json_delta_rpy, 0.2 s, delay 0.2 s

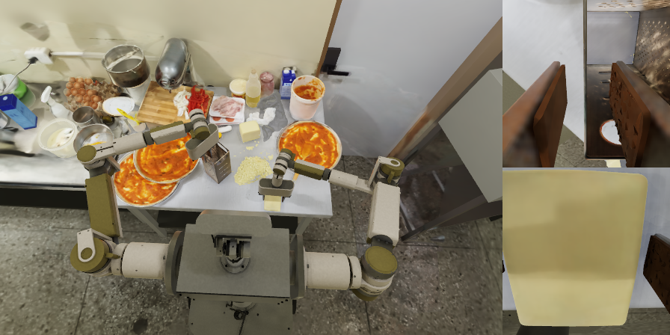R 387 -132 31, 0 0 -100, -4 -100 0, 84. L 490 178 215, 0 0 -100, 77 -64 0, 24. Camera -124 -37 1326, 46 1 -89, 5 -100 1

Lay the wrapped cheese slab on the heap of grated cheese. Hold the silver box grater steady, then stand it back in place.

{"right": {"position": {"x": -0.5, "y": -0.1, "z": -5.0}, "rotation": {"roll": 0.0, "pitch": 0.2, "yaw": 0.0}, "grip": 0.74}, "left": {"position": {"x": -0.6, "y": -0.5, "z": -5.5}, "rotation": {"roll": -0.2, "pitch": 0.7, "yaw": -0.1}, "grip": 0.00}}
